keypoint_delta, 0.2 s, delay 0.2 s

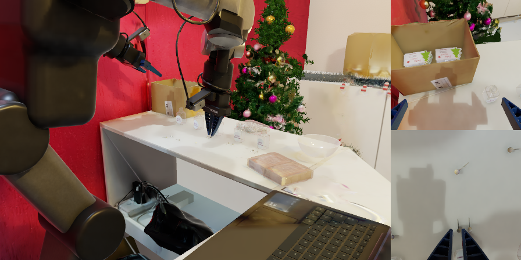R 51 359 1085, -9 99 10, -70 -14 70, 10. L -161 199 1275, 64 58 51, 62 0 -78, 101. Camera 383, 0 31 95, 100 0 0

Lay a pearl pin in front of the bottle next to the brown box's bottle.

R476486490503499477519503501
